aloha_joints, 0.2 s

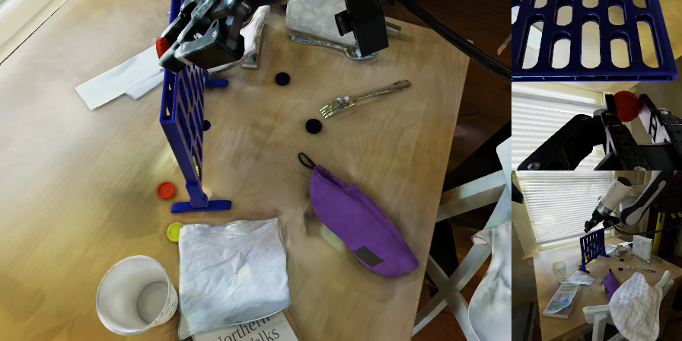R joints 26 31 -14 -106 -36 181 46, 762 231 285, 70 10 -71, -14 99 0, 29. Camera 657 484 531, 4 -45 -89, -100 -9 0
[0.454, 0.549, -0.243, -1.849, -0.620, 3.166, 0.797, 0.33]

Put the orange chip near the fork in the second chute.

[0.461, 0.569, -0.253, -1.829, -0.633, 3.171, 0.811, 0.00]
